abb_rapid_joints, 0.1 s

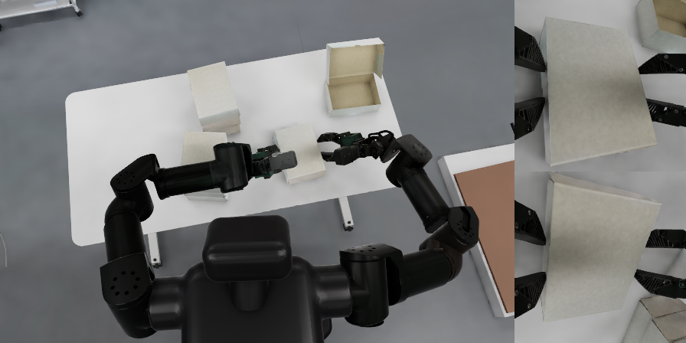R joints -22 -59 37 -83 5 -21 46, 470 -256 50, 31 60 -74, 86 15 49, 35. L joints -64 19 -88 -103 44 61 8, 444 -111 50, 41 -42 -81, -91 -16 -38, 33. Camera 4 -26 1320, 30 -1 -95, -7 -100 -1
T_ROB_R: MoveAbsJ [-22.5,-59.0,37.5,-83.2,5.4,-20.9,45.5], vmax, fine, tool0;
T_ROB_R: g_MoveTo 35.0;
T_ROB_L: MoveAbsJ [-64.2,18.8,-87.9,-102.7,44.5,61.4,8.3], vmax, fine, tool0;
T_ROB_L: g_MoveTo 33.4;

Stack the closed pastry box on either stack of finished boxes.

T_ROB_R: MoveAbsJ [-25.0,-59.0,36.4,-88.7,3.3,-16.0,49.1], vmax, fine, tool0;
T_ROB_R: g_MoveTo 34.2;
T_ROB_L: MoveAbsJ [-67.8,21.4,-85.3,-106.2,46.4,62.9,6.2], vmax, fine, tool0;
T_ROB_L: g_MoveTo 33.9;
